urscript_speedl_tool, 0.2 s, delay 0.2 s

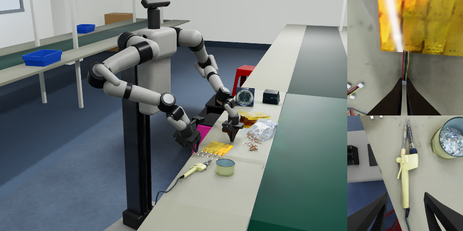R 76 694 1489, 26 91 32, 77 1 -64, 49. L 307 804 1830, -1 100 -4, -88 1 47, 5. Base. Camera 818, 0 34 94, 100 0 0

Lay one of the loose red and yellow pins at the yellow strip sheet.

speedl(in_tool([0.000, 0.000, 0.000, 0.00, 0.00, 0.00]), a=5) # right
rq_move(114) # right
speedl(in_tool([-0.007, 0.004, -0.005, 0.00, -0.02, 0.02]), a=5) # left
rq_move(255) # left
set_base([0.000, 0.000, 0.00])
